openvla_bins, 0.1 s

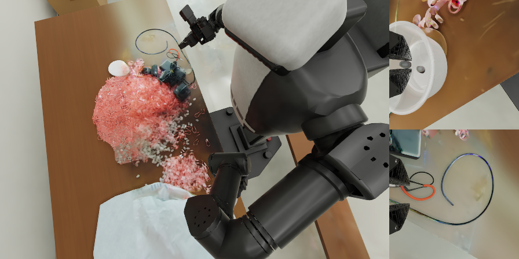R -72 -486 1009, -51 -16 85, 61 -76 22, 25. L 134 325 846, -11 60 79, 95 29 -9, 10. Camera 943, 0 -28 -96

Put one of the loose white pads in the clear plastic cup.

128 128 128 128 128 128 73 128 128 128 128 128 128 64
